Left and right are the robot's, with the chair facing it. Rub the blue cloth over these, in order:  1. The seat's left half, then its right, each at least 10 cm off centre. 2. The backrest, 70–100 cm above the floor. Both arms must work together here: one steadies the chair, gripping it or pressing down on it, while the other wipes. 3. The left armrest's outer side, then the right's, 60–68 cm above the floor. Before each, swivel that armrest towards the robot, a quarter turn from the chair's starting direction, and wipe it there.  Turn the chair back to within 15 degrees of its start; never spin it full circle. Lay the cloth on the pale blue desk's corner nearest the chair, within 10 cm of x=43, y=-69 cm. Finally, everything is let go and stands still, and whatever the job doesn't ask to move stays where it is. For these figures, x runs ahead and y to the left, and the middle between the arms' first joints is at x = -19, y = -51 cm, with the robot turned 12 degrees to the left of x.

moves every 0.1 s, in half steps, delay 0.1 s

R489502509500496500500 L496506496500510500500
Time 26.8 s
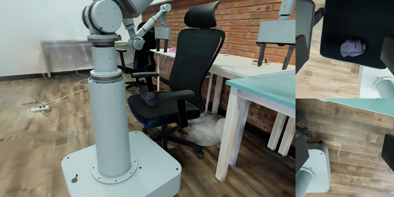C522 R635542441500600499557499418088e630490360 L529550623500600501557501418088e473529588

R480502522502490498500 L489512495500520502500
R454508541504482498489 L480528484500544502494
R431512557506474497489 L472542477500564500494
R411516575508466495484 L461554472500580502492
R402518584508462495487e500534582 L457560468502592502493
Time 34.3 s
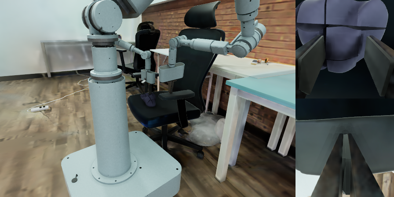C522 R536599516502597524593489536000e595521433 L502630592500600499443501582047e420522607

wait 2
L500508496500504500500
L499514492500508500500
L499516494500506500500
L500514498
L496512504500500500505
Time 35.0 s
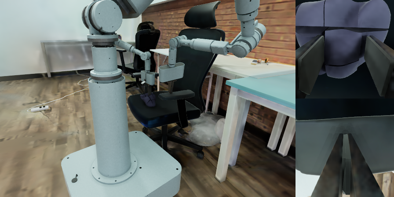C522 R536599516502597524593489536000e595521433 L501633592500600499445501584047e420522607

L495510507500500500505
L495508509500500500511e493504493
L495508509500500500509e493504493
L493508509500500500510
L495506509500500500508
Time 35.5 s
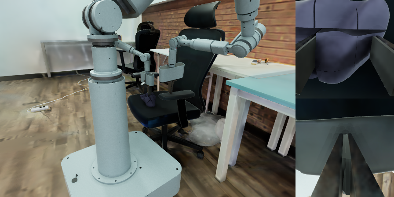C522 R536599516502597524593489536000e595521433 L500635593500600499446501584063e419523606

L496502504
hold
hold
hold
hold
L502488498500504500500
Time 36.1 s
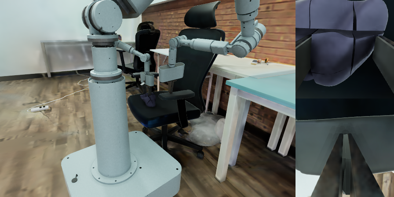C522 R536599516502597524593489536000e595521433 L500636594500600499446501584068e419522606

L504476498
L507480491500504500481
L511488485500502500481
L509498487500500500485
L507506491500500500490
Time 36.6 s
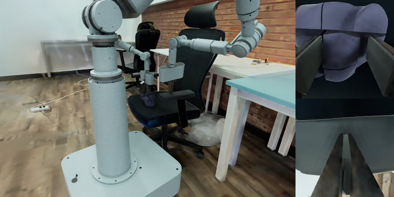C522 R536599516502597524593489536000e595521433 L500633592499600499448500585049e419522606

L504510496
L502510498
L500508498
L500508498
L500504500
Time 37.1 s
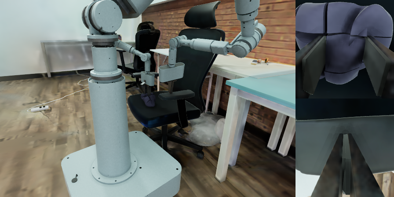C522 R536599516502597524593489536000e595521433 L501634591499600499448501585042e420523605

hold
hold
hold
L499500506500502500514
L499500512500504500514
L496506517500504500519
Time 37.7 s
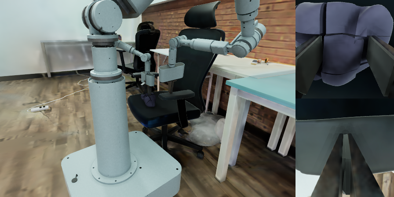C522 R536599516502597524593489536000e595521433 L501635591500600499449501586054e420523605

L492510517500502500514
L491514513500500500510
L495516511500500500506
L493512511
L491510513
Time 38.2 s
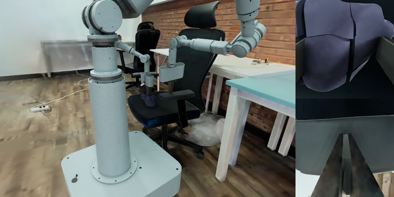C522 R536599516502597524593489536000e595521433 L500638594500600498450501587076e420522606

L490508517
L488506519
L488504521
L488502521
L493502513
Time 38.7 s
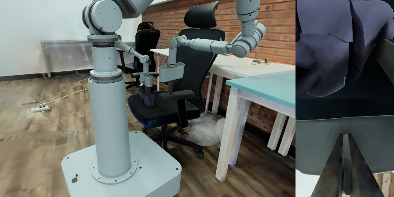C522 R536599516502597524593489536000e595521433 L498639599500600499450501587076e419521608

L496500504
hold
hold
hold
hold
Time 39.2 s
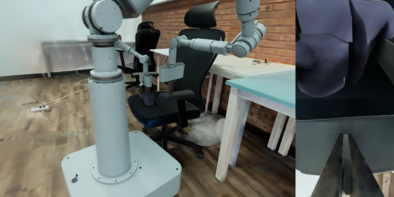C522 R536599516502597524593489536000e595521433 L497639600500600499450501586076e418520609

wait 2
L501500506
L501498510500502500500
L501484506
L500474502
L502468498
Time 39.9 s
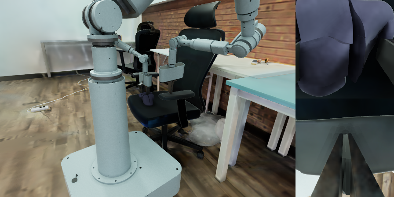C522 R536599516502597524593489536000e595521433 L496638601499600499451501587076e418519609

L504466496
L507476487500500500478
L510488483500500500478
L509500485500500500483
L507506489500500500489
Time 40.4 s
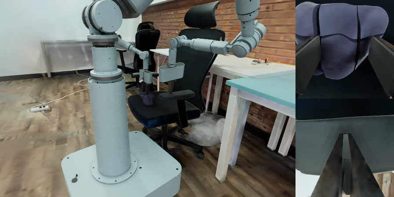C522 R536599516502597524593489536000e595521433 L497632599499600499451500587054e417518611

L503512494500500500495
L502516498
L500518500
L500518498
L500512498
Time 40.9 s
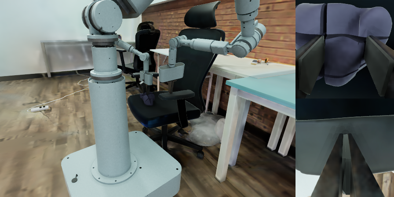C522 R536599516502597524593489536000e595521433 L498635598499600499450500587046e418520609

L500508498
L500504500
hold
hold
hold
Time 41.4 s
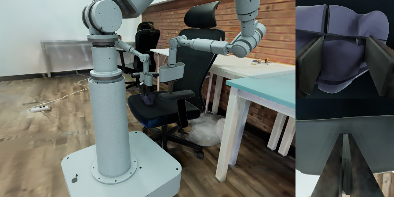C522 R536599516502597524593489536000e595521433 L498637598499600499450500587046e419521608

hold
L502496502515504509500
L504492502532506517500
L512492495538506518500
L512494495538508518500e553556426
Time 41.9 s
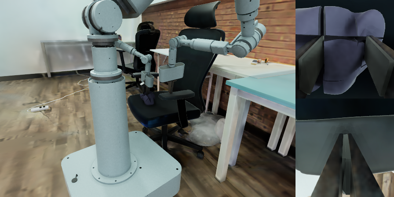C522 R536599516502597524593489536000e595521433 L497636599490598515454482587046e424525604

L514496495536508517505e546554419
L509498491532506515505
L502498500523504512500
L499498508515502507500e510520455
L494498517506500503500e489514465
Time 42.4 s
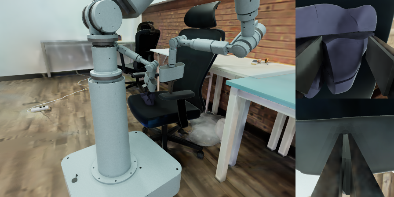C522 R536599516502597524593489536000e595521433 L499634600480588543463452580051e435535590

L487502515
L486500523
L486498525
L491498515e485502493
L496500504e493504487
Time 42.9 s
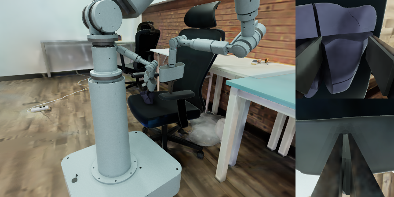C522 R536599516502597524593489536000e595521433 L497634606478587545463450579051e433535588

hold
hold
hold
hold
L502502502483498492500
L504504502464498481500
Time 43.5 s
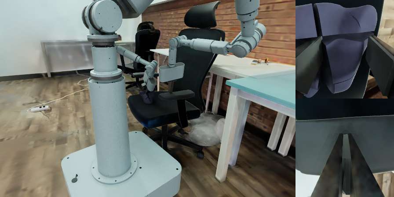C522 R536599516502597524593489536000e595521433 L497634605480589542462454580051e431535588

L497504508458498480500
L495506507456500480500
L498506500462500482495
L499504494468498485495
L512504475481498490500
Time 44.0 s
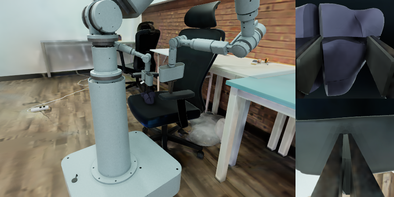C522 R536599516502597524593489536000e595521433 L499636605497600506457493590048e419527598

L520502458492500497500e511500507
L530502433e525514491
L536502420
L544500413
L542500416
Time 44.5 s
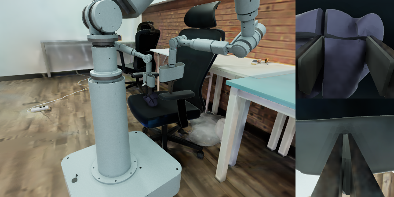C522 R536599516502597524593489536000e595521433 L504637590499600500457500590047e421529596

L533500430
L527500445
L515500470
L505500489
hold
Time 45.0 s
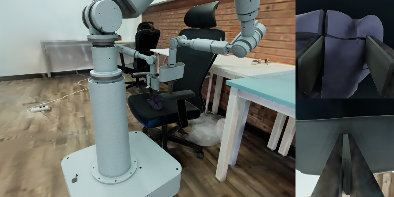C522 R536599516502597524593489536000e595521433 L511637575500600499458501591047e427534588

hold
hold
hold
L502502502508500483500
L506502503515502468500
L494506501517502466500
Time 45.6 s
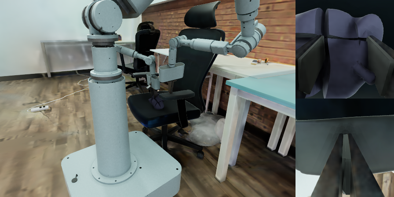C522 R536599516502597524593489536000e595521433 L514636577509599504457501590047e423534587

L494508501517502466500
L492504497514502475500
L492504497510502481500
L496504498505500489460
L494502499500500498460
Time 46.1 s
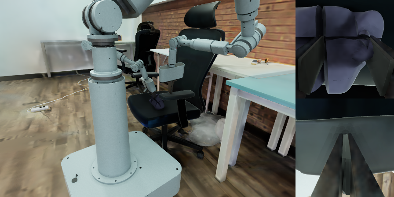C522 R536599516502597524593489536000e595521433 L514637577534593515459500591043e406532580

L498500500498500500462e501498510
L500500500500500500462
L500500500500500500462
L506500501495500513490
L511498505490500525490
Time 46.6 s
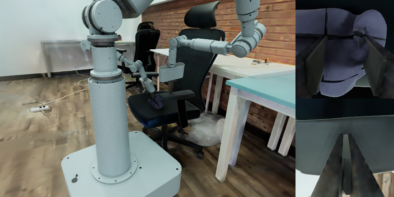C522 R536599516502597524593489536000e595521433 L513637577532594514458501591038e407532580

L527494511487500529490
L533494513483500534490
L542492516485500532490
L546492518487500527490
L540494514493500513490
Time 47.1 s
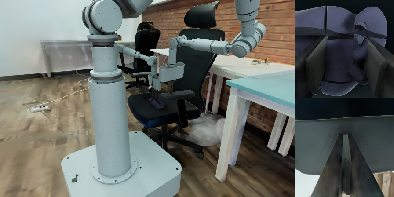C522 R536599516502597524593489536000e595521433 L517637579503600501459500591038e429534590

L531496513
L513500507
L504500502
hold
hold
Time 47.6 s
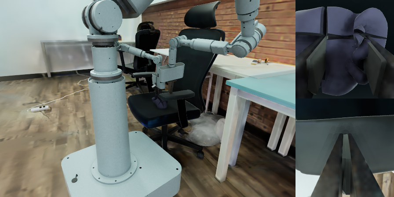C522 R536599516502597524593489536000e595521433 L523637581500600499459500591038e439534591

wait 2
L504500504497500508490
L513500507492500519490
L521498508490500521490
L523498508490500519490
L515498507495500511514
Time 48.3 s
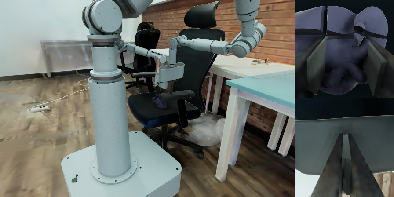C522 R536599516502597524593489536000e595521433 L524637582487599494459500591037e449533592

L508498503500500502514
L502498500500500500510
hold
hold
hold
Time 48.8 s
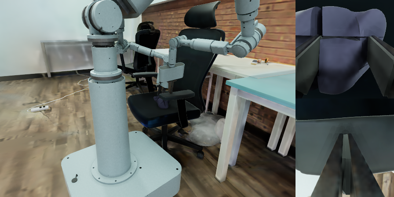C522 R536599516502597524593489536000e595521433 L527636583484598493459500591051e454533593

L501500510505500491513
L502500520508500481513
L498502522510500479520
L494504523510500481516
L495504513505500489505
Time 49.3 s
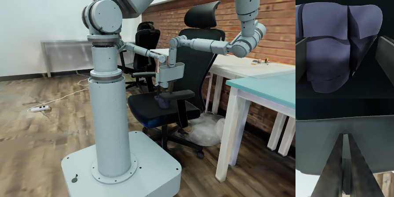C522 R536599516502597524593489536000e595521433 L528636586497600498459500591078e446533593

L494502503
hold
hold
hold
hold
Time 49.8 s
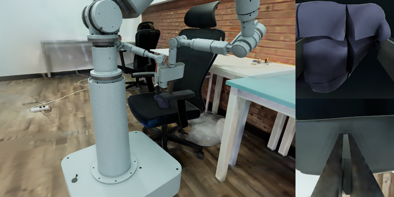C522 R536599516502597524593489536000e595521433 L527637587500600499459500591080e442533594

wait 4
L500486502
L500470502
L502460500
L504456502
L508466503
